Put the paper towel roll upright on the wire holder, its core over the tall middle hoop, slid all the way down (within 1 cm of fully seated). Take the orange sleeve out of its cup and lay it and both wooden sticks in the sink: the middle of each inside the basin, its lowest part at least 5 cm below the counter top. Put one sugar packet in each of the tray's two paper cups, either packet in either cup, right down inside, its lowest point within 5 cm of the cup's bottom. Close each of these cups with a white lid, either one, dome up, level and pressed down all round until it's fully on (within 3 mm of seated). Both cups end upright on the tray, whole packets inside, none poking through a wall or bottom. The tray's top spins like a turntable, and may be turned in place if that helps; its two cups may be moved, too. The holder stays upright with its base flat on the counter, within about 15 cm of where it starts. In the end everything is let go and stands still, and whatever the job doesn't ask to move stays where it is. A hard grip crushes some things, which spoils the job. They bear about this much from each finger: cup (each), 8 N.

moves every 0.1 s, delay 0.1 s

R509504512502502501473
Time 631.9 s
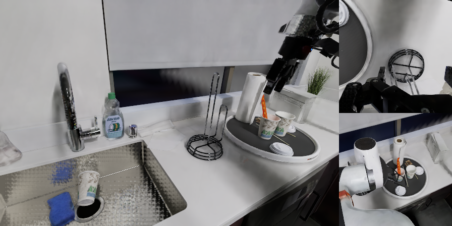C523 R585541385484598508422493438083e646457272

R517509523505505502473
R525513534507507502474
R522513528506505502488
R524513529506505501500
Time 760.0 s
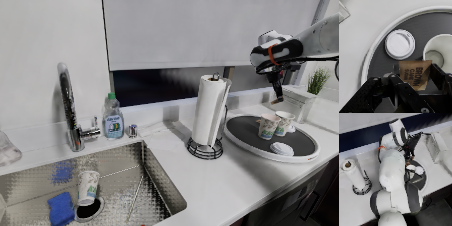C523 R653568464544589492460512409047e627504350

R500500503
R500504503
R499505502
R499505502
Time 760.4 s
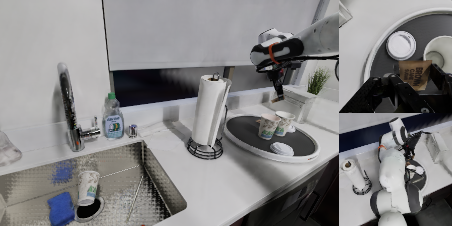C523 R653567465545589492459513410047e627505350

R499503501
hold
hold
R499498500
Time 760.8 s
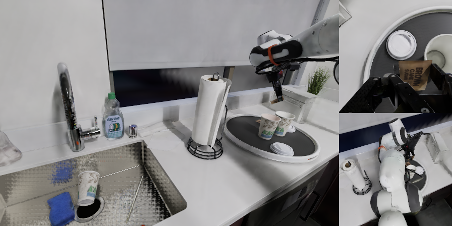C523 R653568465545589492459513410047e627506350

hold
hold
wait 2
R501498489496495494500
R503497480493490488500
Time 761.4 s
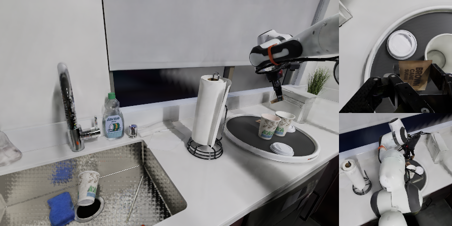C523 R653568465546588492459514410047e626505350

R502497470489486484500
R500496463487483482500
R502494459487482482500
R505493456487482482500
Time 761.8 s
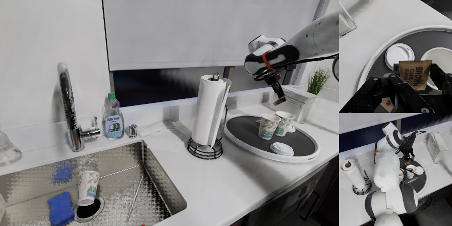C523 R654567460562578491472512405047e622502347

R507497455486483484500
R509501455486483485500
R509513465489488491500
R508521475493492496500
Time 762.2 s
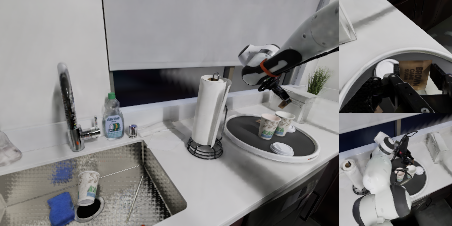C523 R654567450578562494489504401047e615494340

R509523483496495500500
R509519489498497500500
R508515492
R506512494
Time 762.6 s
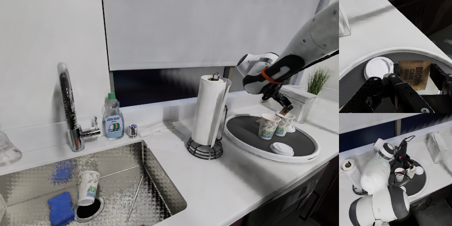C523 R655574447579561494493500400047e613493338

R505510495
R504511496
R504512496
R504513497
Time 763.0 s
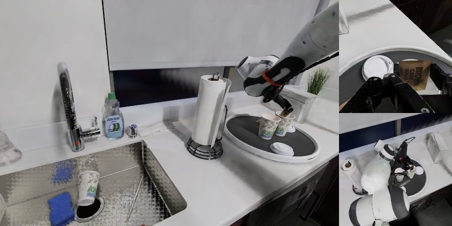C523 R655576447579561494493500400047e613493338

R503512497
R503509497
R503506497
R503504497
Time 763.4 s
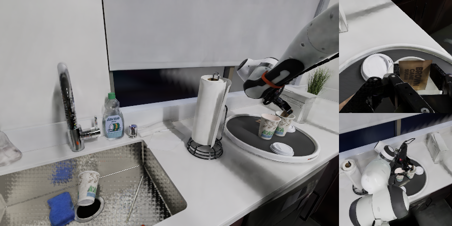C523 R655578446579561494493500400047e613493339

R503504497
R503503497
R503503497
R503500497
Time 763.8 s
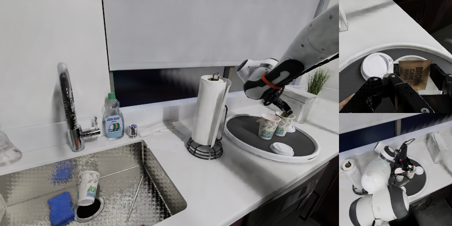C523 R656579446579561495493500400047e613493339

R502498498
R501498498
R500498499
R499498499
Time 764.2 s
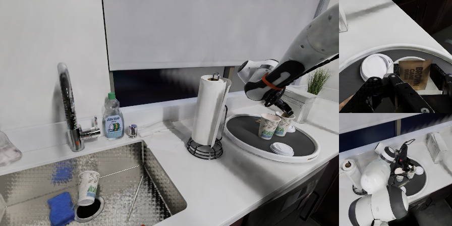C523 R656579446580560495494500400047e612493338

R499499499
hold
hold
hold
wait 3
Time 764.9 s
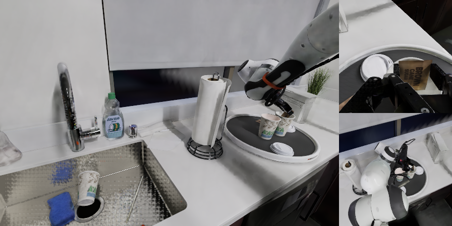C523 R656579446579561495494500400047e612493338

hold
hold
R499501500500500501510
R499500500500500501510
R499500500500500501510
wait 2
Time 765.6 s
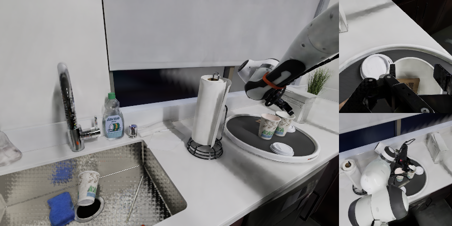C523 R656578446579561495494501400056e613493338

hold
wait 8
R500492504502503504507
R498483508504506508507
R498484514507510512507
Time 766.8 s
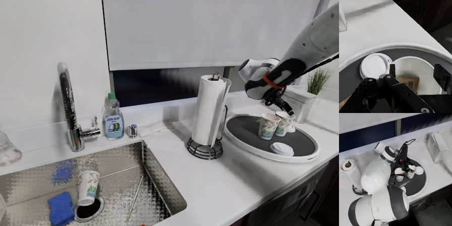C523 R656578446578563495492501400060e613492338

R497487519509513515500
R497494521509514517500
R497500521509515517500
R496503521509516516500
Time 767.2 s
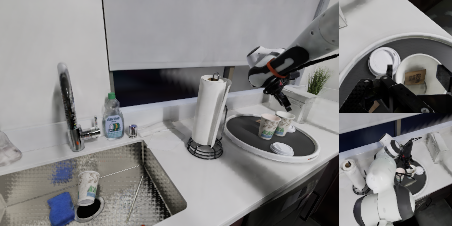C523 R655575451562578493478509403064e619491339

R495505522509516516500
R494507523509516516500
R494509525509516516500
R495511526509516515500
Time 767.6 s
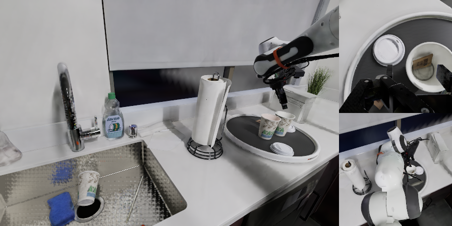C523 R653574456543590493460512409064e625492342

R496512528509516515500
R496514529509515515500
R495514530510515516500
R495515529510515516500
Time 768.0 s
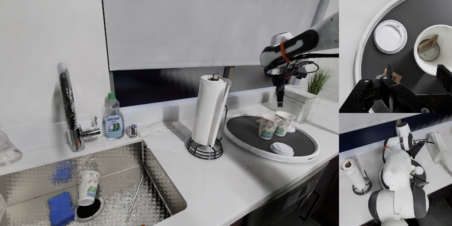C523 R652575462524597497444512418064e631493344

R495515528510515516500
R495515526509515516500
R495516525509515517500
R495518523509515517500
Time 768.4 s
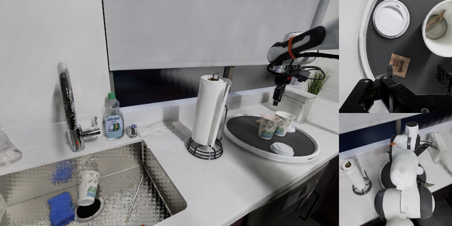C523 R650576468505600506430508430064e636494345

R496520520509515517500
R496528519508514516500
R495534518506512514500
R496539513503508509500
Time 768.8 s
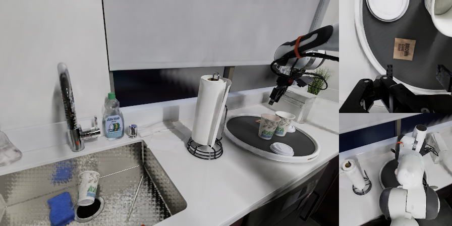C523 R650579474490598516420502440064e640494346

R496540509501505504500
R496539507
R496535506
R497530505
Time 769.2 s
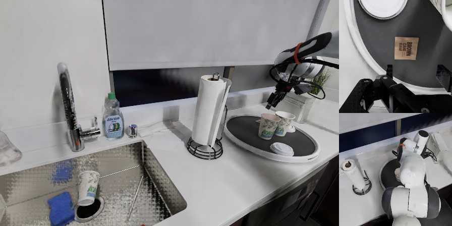C523 R649587476486597520417499444064e641496347

R498526504
R499524504
R499523504
R499523504
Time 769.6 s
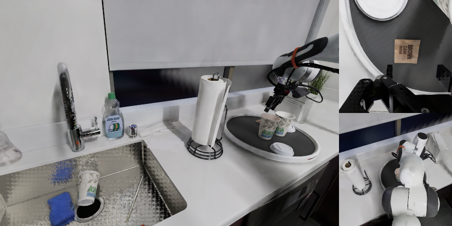C523 R649591476486597520417499445064e641498348

R499524504
R499522503
R499519503
R500516503
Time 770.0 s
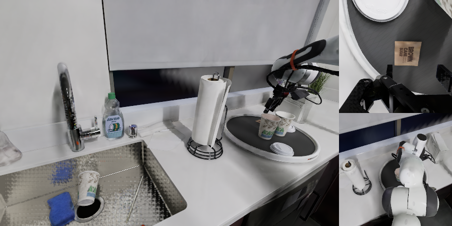C523 R649593476486597520417499445064e641499349

R500515503
R500514503
R499514503
R499513503
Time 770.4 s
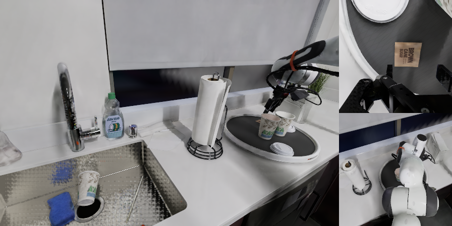C523 R649595476486597519416499445064e641500349

R500509504
R500504505
R500500504
R500497503
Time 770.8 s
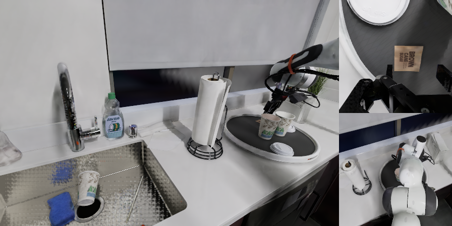C523 R648598477486597519417499445064e641502350

R501497501
R501498499
R501500498
R500501497
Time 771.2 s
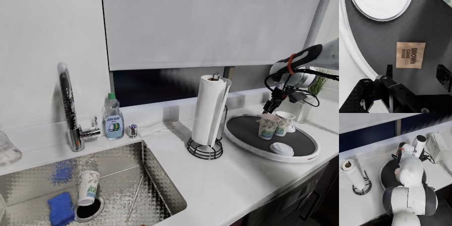C523 R649597478486597520417500445064e641502350

R500501497
R499501497
R499500497
R500500498
hold
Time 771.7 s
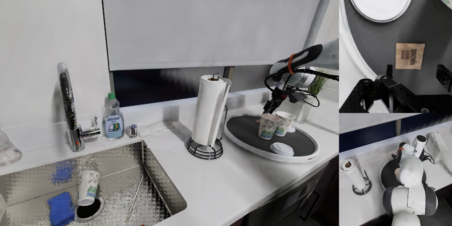C523 R649597478486597519417499445064e641502350

hold
R501510499
R501519498
R502525498500501500500
R502527499
R503523501
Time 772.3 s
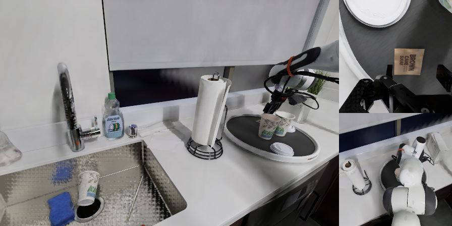C523 R649602476486597517416497445064e641504351

R502515502
R501510503
R500508503
R500508503
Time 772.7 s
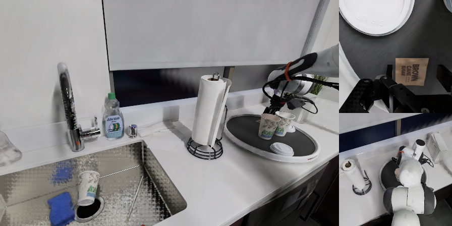C523 R649607476486598517416498446064e641506352

R500507503
R500507503
R500507503
R499506504
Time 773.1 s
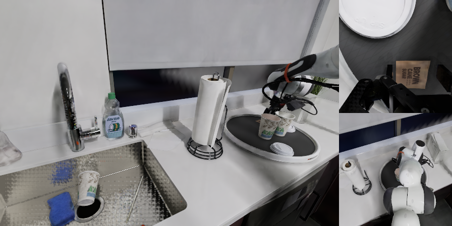C523 R649609476486598517416498446064e641507352

R499505504
R499504504
R500503504
R500503504
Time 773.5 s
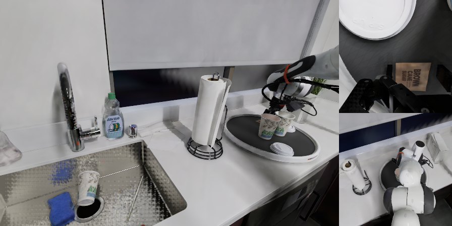C523 R649610476487598517416498446064e641508353

R500503502
R500503501
R500502500
hold
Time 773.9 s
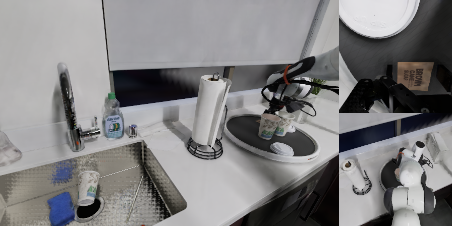C523 R649610477486597518416499446064e641508353

hold
hold
hold
hold
hold
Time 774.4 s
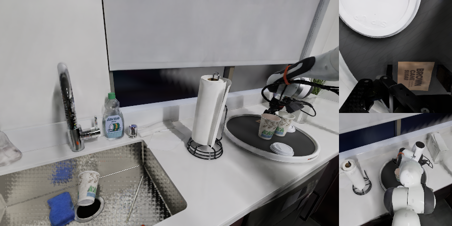C523 R649611477486597519416499446064e641508353

hold
hold
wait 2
R500499499500501500486
R500499499500501500486
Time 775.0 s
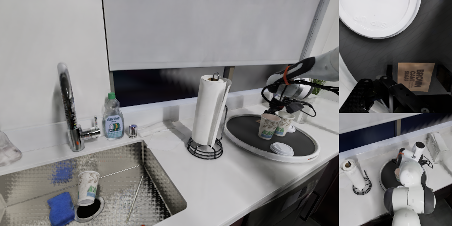C523 R649611477486597519416499446064e641508353

R500499499500500500486
R499501497
R499501497
R499501497
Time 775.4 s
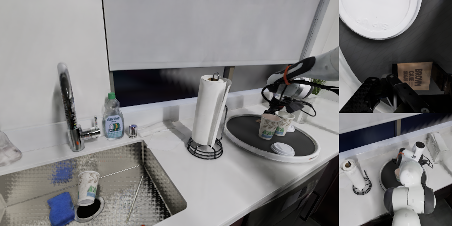C523 R649610477486597520416499446050e641508353

R499501497
R499501497
R499501497
R499501497
R499501497
R499501497
R499501497
R499501497
R500501498
R500501498
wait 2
R499483497498503500500
R498465495497506500500
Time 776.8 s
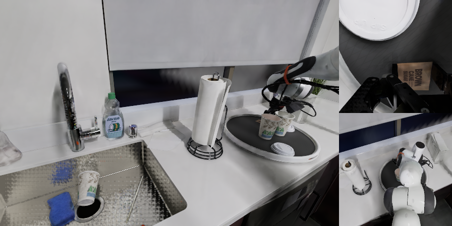C523 R649610477486597519416498446050e641506352

R497457493495514499500
R498452494495521498500
R498454492494525497500
R499459491493527496500
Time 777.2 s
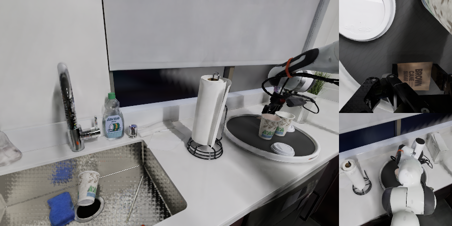C523 R646600473486598513409492459050e639502350

R500463491493527496500
R501464492493528495500
R501464493493528495500
R501463495493528495500
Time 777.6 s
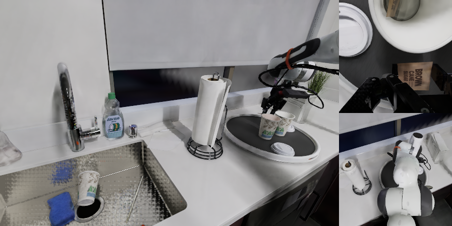C523 R643592467489599506402490485050e636498347

R500462497493527495500
R500461499494527495500
R500461500494527495500
R500462500494527494500
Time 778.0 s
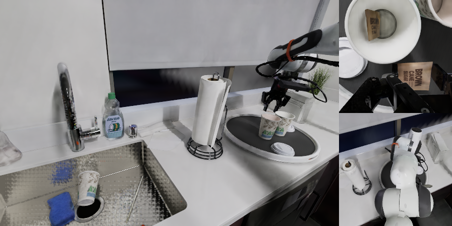C523 R641584462489599497401490512050e634496346

R500462500494527494500
R500462500494527494500
R499462500494527494500
R498463501494528494500
